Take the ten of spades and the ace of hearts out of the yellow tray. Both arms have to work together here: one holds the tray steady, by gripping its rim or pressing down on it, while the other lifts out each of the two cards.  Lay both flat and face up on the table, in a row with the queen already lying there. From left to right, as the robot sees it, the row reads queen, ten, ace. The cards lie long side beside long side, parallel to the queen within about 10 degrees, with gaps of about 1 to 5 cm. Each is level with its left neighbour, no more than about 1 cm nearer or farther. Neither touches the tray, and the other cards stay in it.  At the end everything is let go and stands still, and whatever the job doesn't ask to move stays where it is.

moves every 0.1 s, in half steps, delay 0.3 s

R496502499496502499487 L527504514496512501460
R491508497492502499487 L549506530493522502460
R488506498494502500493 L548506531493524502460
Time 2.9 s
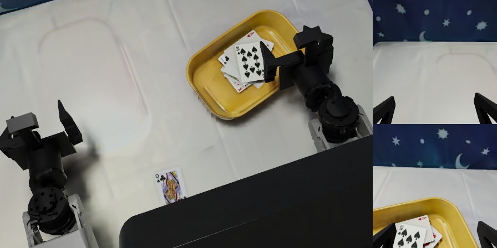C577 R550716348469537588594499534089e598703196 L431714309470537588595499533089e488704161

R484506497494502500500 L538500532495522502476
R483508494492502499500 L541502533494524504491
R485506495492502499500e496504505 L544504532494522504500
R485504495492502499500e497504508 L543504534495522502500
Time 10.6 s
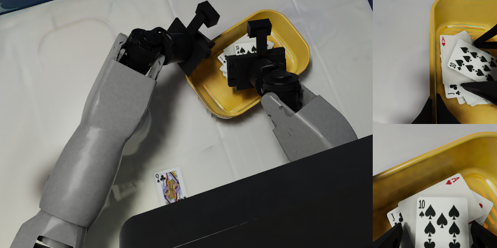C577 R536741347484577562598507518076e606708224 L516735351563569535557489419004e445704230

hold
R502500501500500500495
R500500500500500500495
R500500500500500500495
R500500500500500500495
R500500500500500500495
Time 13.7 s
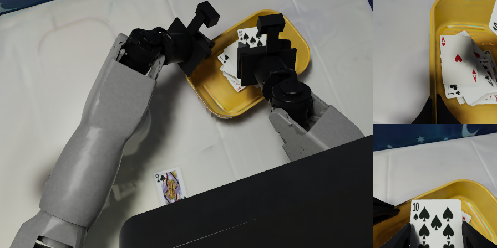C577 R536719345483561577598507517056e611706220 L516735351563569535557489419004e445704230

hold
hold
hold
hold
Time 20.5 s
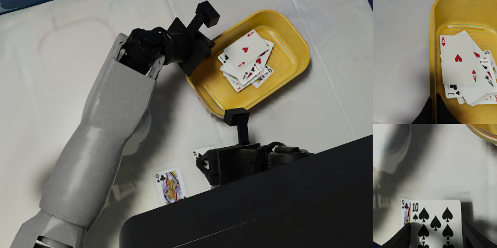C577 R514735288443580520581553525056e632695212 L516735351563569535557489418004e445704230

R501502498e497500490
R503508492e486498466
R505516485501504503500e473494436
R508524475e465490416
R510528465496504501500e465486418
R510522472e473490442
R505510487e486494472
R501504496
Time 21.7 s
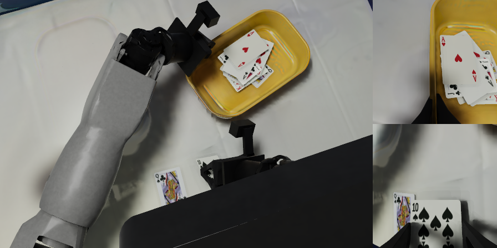C577 R516739284443579522582553523056e625693197 L516735351563569535557489418004e445704230

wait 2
R503506499500504500500
R503512499499508502500
R503514497497508501500e524496517
R504514495e531496527
R505512498
R508510509
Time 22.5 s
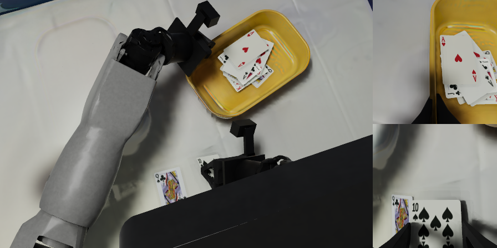C577 R516740284443578524582554519056e626693197 L516735351563569535557489418004e445704230

R501510504
R499506502e514500515
Re514498515
R504502501
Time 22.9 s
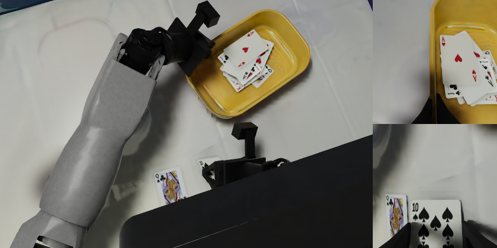C577 R517742284443579523582554519056e629693200 L516735351563569535557489418004e445704230

R504502501
R504502499
R504502501
R504502501
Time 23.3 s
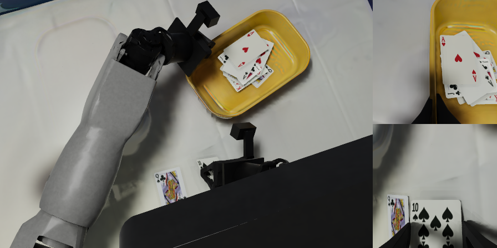C577 R516742284442578523582554519056e630693201 L516735351563569535557489418004e445704230

R502502501
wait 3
R502502501500502500514
R501502498500502500513
R497498497499500502508
hold
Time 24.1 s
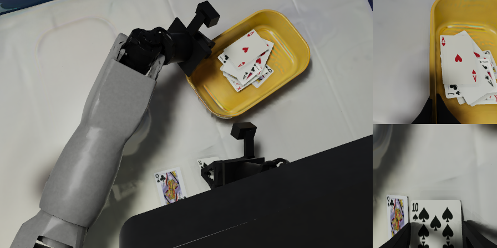C577 R517743284443579523582554519060e630693201 L516735351563569535557489418004e445704230

hold
hold
hold
hold
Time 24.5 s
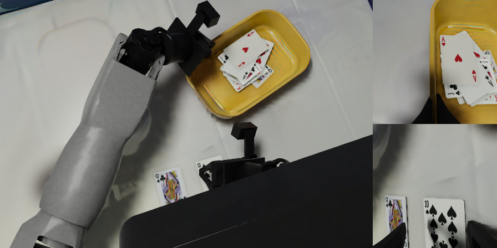C577 R517743284443579523582554519067e630693201 L516735351563569535557489418004e445704230

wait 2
R502490513507500498500e496502499
R512464544521498494500e487506495
R524432578534500488500e476510490
R532410591539502484500e467512486
R532412579537502485500e467512486
R522438552525502489500e476508490
R507472522510502497500e489504496
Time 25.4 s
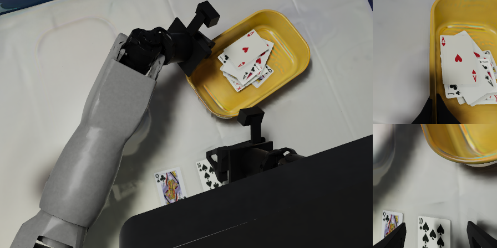C577 R522732297450577540587541529067e627694200 L516735351563569535557489418004e445704230

R497494501
hold
hold
hold
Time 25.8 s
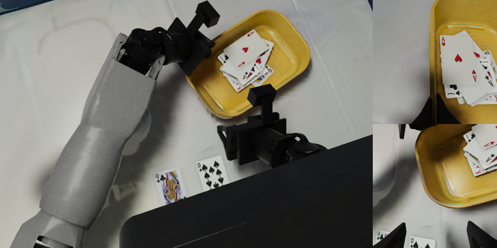C577 R526724304454574549589533532067e624695199 L516735351563569535557489418004e445704230

R499500508502500501500e497502503
R500498530508498501500e491508508
R505494561519496500500e483516518
R511490591527496496500e474522527
R513488604531494496500e467528533
R515486611532492494500e462530538
R521488611530490491500e460530541
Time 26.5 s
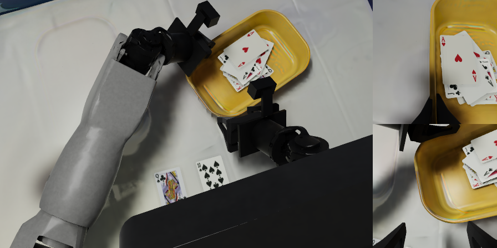C577 R527723314453569556588529538067e621697201 L516735351563569535557489418004e445704230

R523490605527488488500e460530543
R525494595524488487500e460526543
R523498582517488487500e463524540
R522502565513490487500e467518533
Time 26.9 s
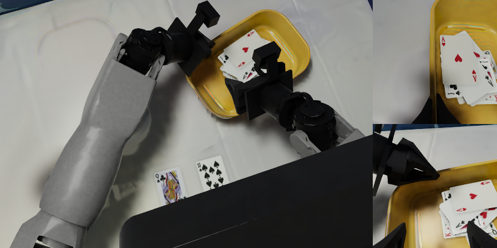C577 R530721332452560564586516549067e616702207 L516735351563569535557489418004e445704230

R519502549508494490500e474514525
R509502529504496495500e484508516
R502500513e493504508
hold
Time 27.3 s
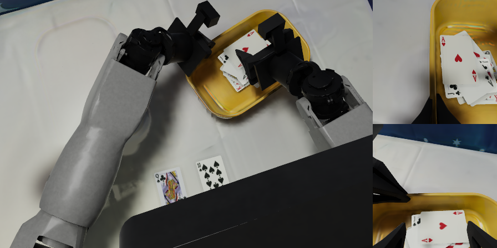C577 R536721348453557568582500557067e609706214 L516735351563569535557489418004e445704230

hold
hold
hold
R495522509492500499523
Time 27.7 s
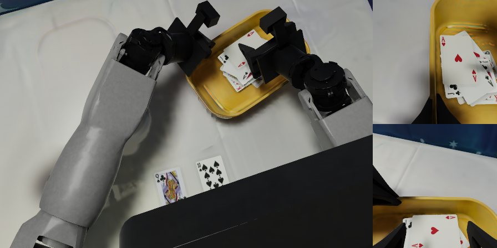C577 R536722350453557567582499558067e608707216 L516735351563569535557489418004e445704230

R490544518484500497523
R492534516488500498514
R488524515491498501500
R492526512490498499500
R494534513488500498500
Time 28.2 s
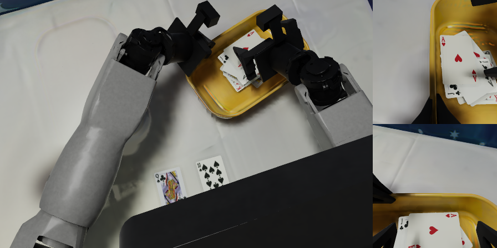C577 R536728352454563563582502557089e606708220 L516735351563569535557489418004e445704230

R494516511494500500500
R496512507e507500515
R496516501498500499500e513498511
R500520500497500497500
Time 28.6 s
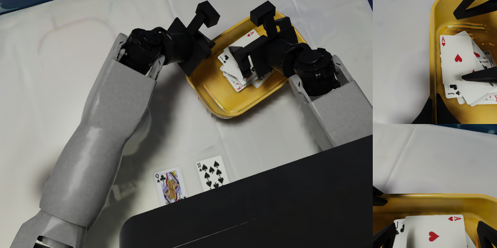C577 R535733355454566559582505557089e605709224 L516735351563569535557489418004e445704230

R504514506
R504510506
R503514503
R504516501
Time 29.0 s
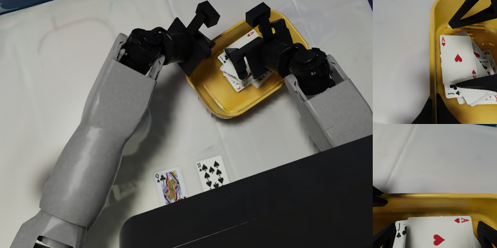C577 R533736354454568557581507558089e605709225 L516735351563569535557489418004e445704230

R504512501
R504506499e513498506
Re514498507
R504500501
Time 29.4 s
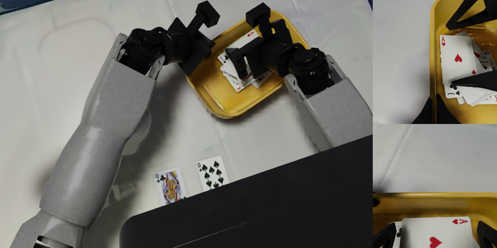C577 R533738355454568558582507557089e605709226 L516735351563569535557489418004e445704230

R504500501
hold
hold
R504504501
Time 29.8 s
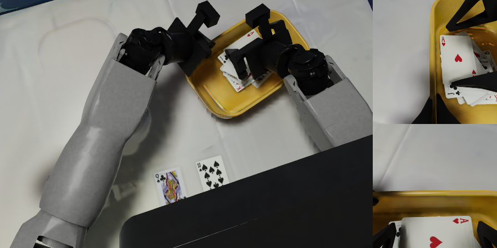C577 R533738354454568558581506558089e606709226 L516735351563569535557489418004e445704230

R506508502
R506512502
R503514499
R496510494
R492506493e511498504
